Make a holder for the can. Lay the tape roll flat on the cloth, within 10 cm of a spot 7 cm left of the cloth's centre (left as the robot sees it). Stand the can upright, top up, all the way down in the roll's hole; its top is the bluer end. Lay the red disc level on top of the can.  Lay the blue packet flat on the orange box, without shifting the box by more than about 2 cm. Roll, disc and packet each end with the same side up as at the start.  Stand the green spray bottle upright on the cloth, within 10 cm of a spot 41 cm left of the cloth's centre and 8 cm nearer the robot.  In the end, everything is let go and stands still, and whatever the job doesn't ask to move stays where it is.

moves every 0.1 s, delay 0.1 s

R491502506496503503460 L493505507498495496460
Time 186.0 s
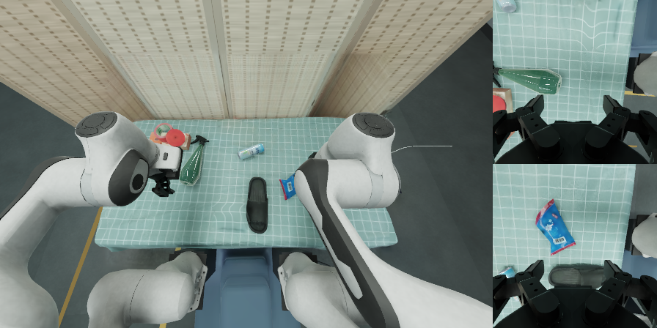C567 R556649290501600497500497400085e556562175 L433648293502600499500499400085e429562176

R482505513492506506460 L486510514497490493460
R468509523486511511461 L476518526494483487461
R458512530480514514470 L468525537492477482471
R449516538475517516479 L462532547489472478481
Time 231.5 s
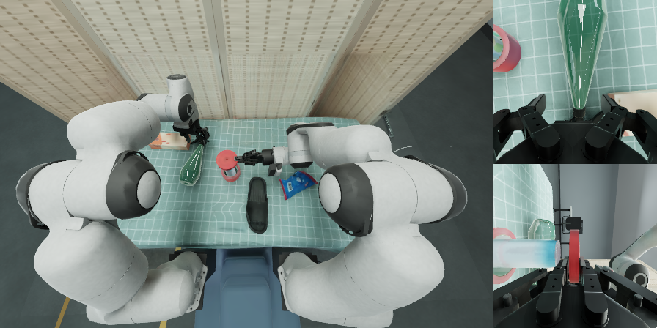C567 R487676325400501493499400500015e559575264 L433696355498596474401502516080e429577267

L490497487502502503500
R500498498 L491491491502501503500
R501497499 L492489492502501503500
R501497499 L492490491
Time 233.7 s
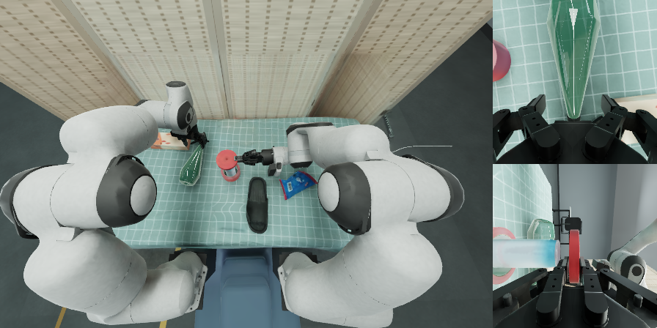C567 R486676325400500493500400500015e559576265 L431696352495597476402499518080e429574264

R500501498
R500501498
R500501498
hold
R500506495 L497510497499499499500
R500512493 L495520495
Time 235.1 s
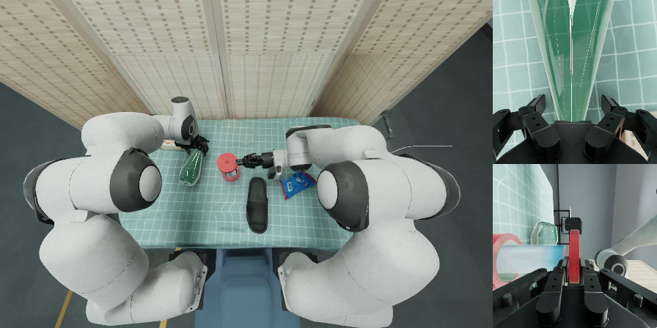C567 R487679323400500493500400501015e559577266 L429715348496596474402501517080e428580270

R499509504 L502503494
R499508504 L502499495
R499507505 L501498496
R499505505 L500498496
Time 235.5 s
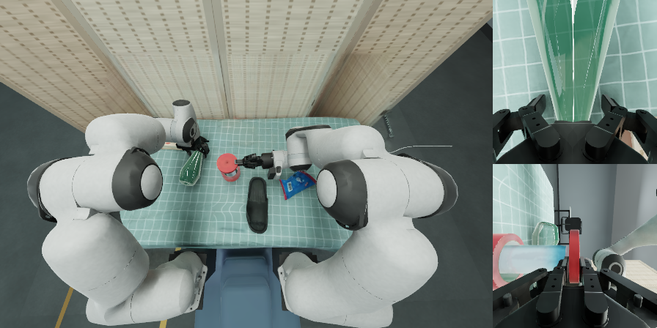C567 R487681323400499493501400500015e559578267 L430716348496596474401501517080e428581271

R499502504 L500498496
R499500502 L500498496
L500498495
L500497495
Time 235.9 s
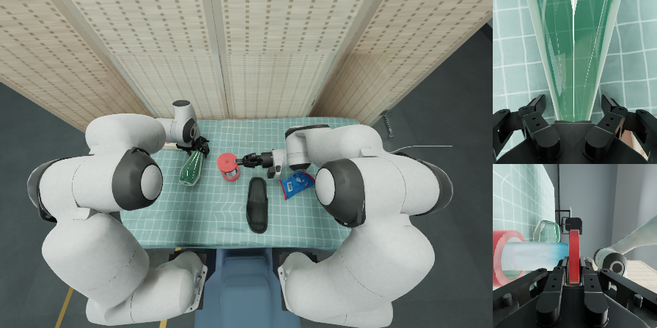C567 R486681324400500493500400500015e559579268 L430716348496597475401501517080e428580270

L499496496
L499496497
L499497499
hold
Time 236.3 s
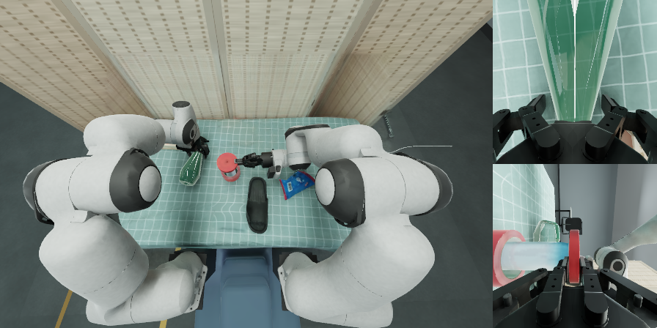C567 R486681324400500493500400500015e559579268 L430715346496597475402501517080e428579269

hold
L499502500
L499502500
L499502501
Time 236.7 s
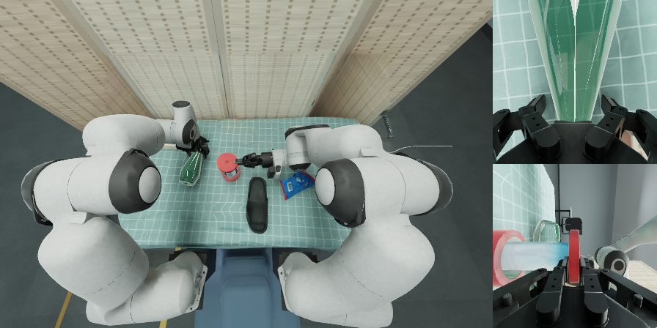C567 R486681324400500493500400500015e559579268 L430715346496597475402500517080e428579269

hold
hold
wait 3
R500500499499500500540 L501501501500499500460
R501500499499500500540 L501501501500499500460
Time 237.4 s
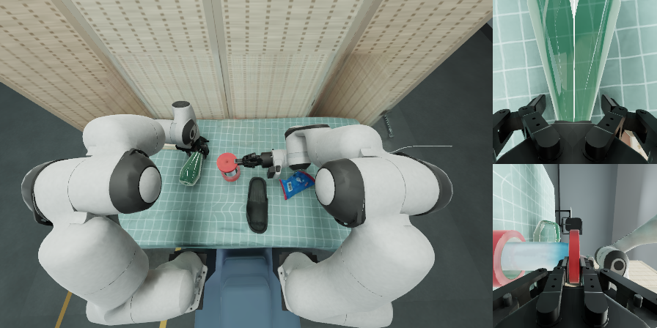C567 R486681324400500493500400500016e559579268 L429715346496597475401500517076e428579269

R501500499500500500540 L501501501500499500460
R501498499500500500540 L500501501500500500460
R501498499500500501540 L500501501500500500460
R501498499500500501540 L500502501500500500460
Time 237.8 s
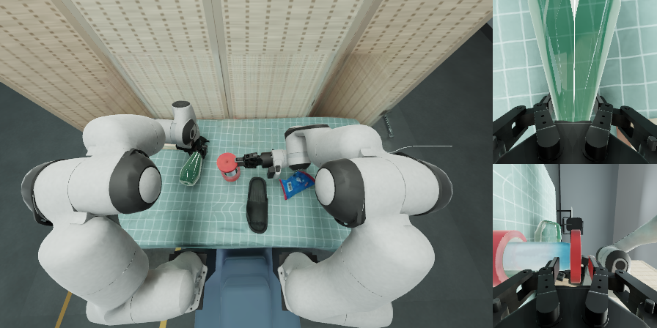C567 R486682324400501493499400500051e559579268 L430715346496597475401500517054e428579269

R501498499500500501534 L500502501500500500460
R501498499500500501525 L500502501500500500460
R501497500500500501516 L500502501
R501497500500500501507 L500502501
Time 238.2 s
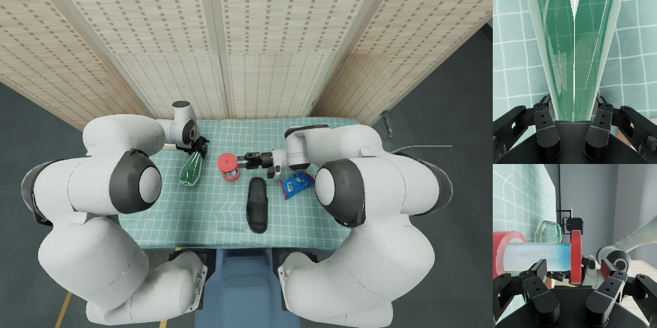C567 R486682324400501493499400500085e559579268 L430715346496597475401500517054e428579269

R501497500 L500502501
R501497500 L500502501
R500497500 L500502501
R500497500 L500502501
R500498499 L500502501
R500498500 L500502501
hold
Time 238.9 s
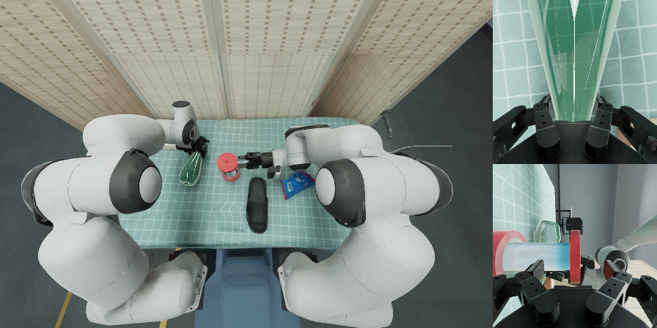C567 R486681324400500493500400500085e559579268 L430715346496597475401500517054e428579269

L500489501
L500476501
L498455499501498501490
L497435496502496503490
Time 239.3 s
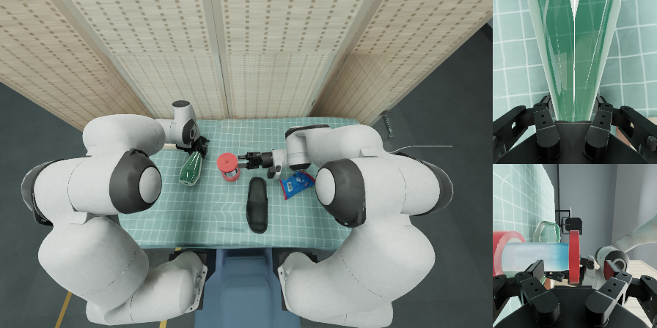C567 R486681324400500493500400500085e560579268 L430714348496597476401500517054e429577267

R513500501 L491431485506489511490
R526500502 L485434475509483518490
R547499504500501500500 L481445464512479524490
R563499507500503500500 L481456457514477525490
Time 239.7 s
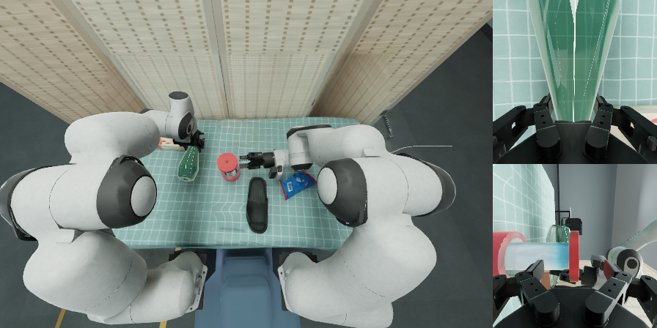C567 R491681324400499492500400500085e562579267 L425699348484597483401484502054e431571260

R577497510500508499500 L481464455516476526490
R584494512500512499500 L481467456517476525490
R587492512500515499500 L479468457517476525490
R587491510500516499500 L479467459518475525490
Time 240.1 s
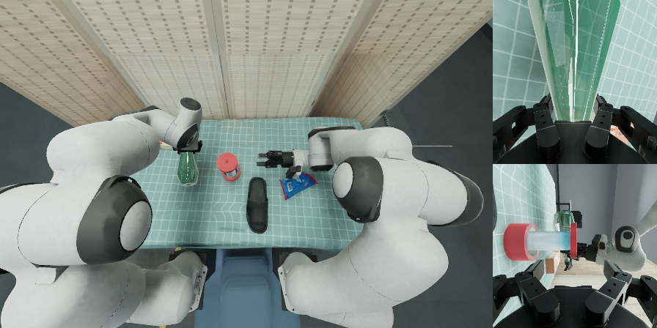C567 R517680328400500503500400500085e570578265 L420692341460591492412459474054e434565251

R586490508500516500500 L477467459517475525490
R585490507500516500500 L476465458517474526490
R584491508500516500500 L475465458517474527490
R584491509500516499500 L474464459517474527490
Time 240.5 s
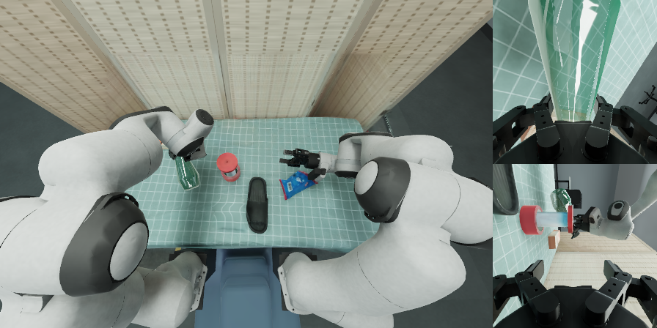C567 R541677330402499519501400500085e578577261 L415688334442581495432448449054e436562245

R585491511499516499500 L474464460517475527490
R586491513499516499500 L473464461517475528490
R587491515500516499500 L473464461516474528490
R588492517500516500500 L474465462516474528490
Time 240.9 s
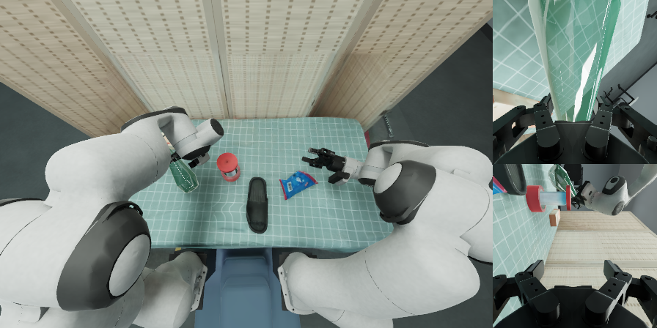C567 R571674332408500539500400500085e586576255 L408680325422562489467445423054e438562244

R587493518500516500500 L474467463516474528490
R585495520500516501500 L475469466516475529490
R574499519500514501500 L475469468516474530490
R563502519500511502500 L476469470516474530490
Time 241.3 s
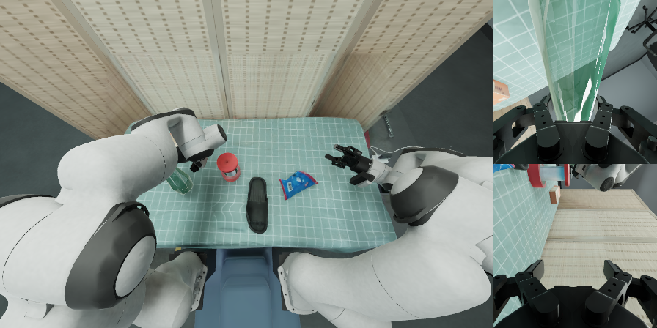C567 R596670334416502554498400500085e592577252 L402673315413543477502456410054e440563246

R540505516500507502500 L477469471515474530490
R521507514500503502500 L478469471515473529490
R509507513 L480472470515473529490
R504507512 L482476469515472528490
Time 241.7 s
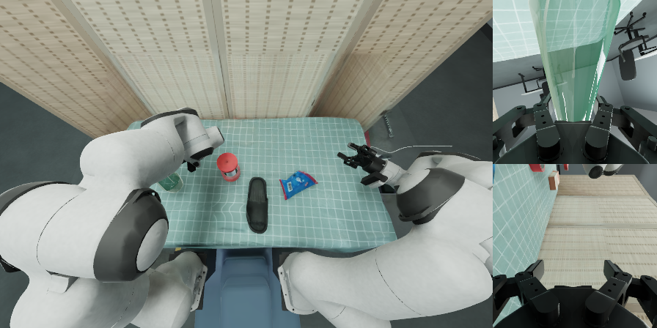C567 R605670335418501558499400501085e596579252 L394667309411523462533478408054e442566252

R504506511 L488495471512475523490
R504505511 L492513475509478519490
R503505509 L498521481504485512490
R502504506 L502522485500489508490
